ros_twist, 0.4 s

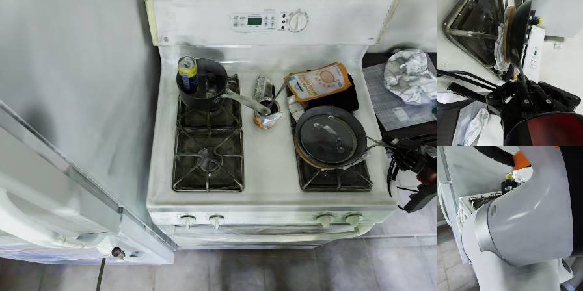R 535 -178 117, 83 51 -23, 13 22 97, 10. Camera 192 325 833, 44 -3 -90, -6 -100 0

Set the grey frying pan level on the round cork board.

twist: {linear: {x: -0.001, y: -0.001, z: -0.004}, angular: {x: -0.01, y: 0.01, z: 0.00}}
gripper: {position: 0.045}
